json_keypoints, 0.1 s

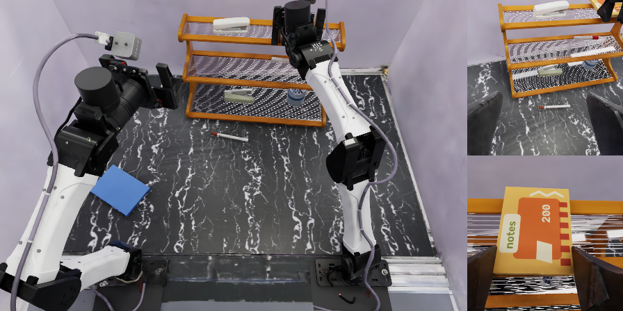R 597 -157 328, 95 -13 -28, -12 -99 2, 80. L 324 176 428, 93 -34 -11, -33 -94 12, 92. Camera -189 4 946, 52 2 -86, 1 -100 -2
{"right": {"points": [482.4, -141.8, 361.2, 603.0, -107.4, 326.9, 590.5, -206.3, 328.9]}, "left": {"points": [211.8, 217.1, 441.0, 305.5, 123.9, 434.8, 342.2, 228.6, 421.4]}}

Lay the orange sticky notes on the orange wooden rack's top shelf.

{"right": {"points": [485.7, -142.5, 356.6, 603.9, -113.7, 323.0, 597.4, -191.2, 323.8]}, "left": {"points": [211.8, 217.2, 441.0, 305.6, 124.0, 435.0, 342.2, 228.7, 421.5]}}
